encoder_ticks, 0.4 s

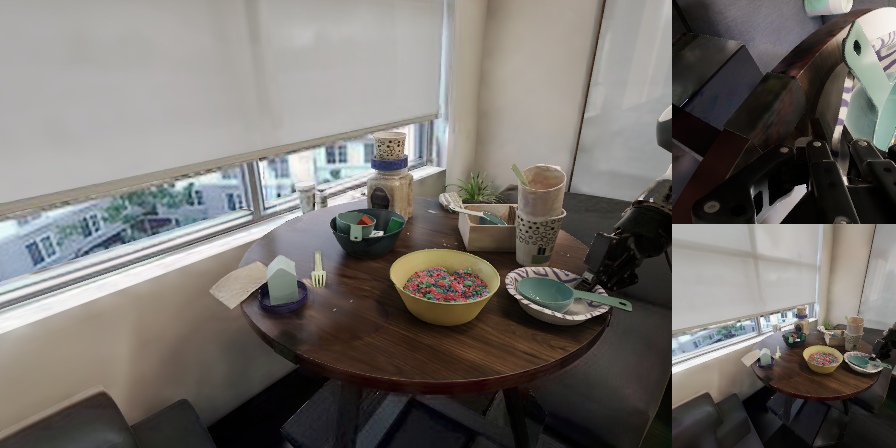R joints -10 -20 -18 -156 54 122 -34, 401 -25 20, 35 68 -65, 31 57 76, 13. Camera 302 622 387, 68 -63 -38, -70 -71 -7
1938,1817,1838,272,2662,3438,1660,13

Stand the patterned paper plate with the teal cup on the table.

1937,1811,1837,269,2660,3438,1662,13
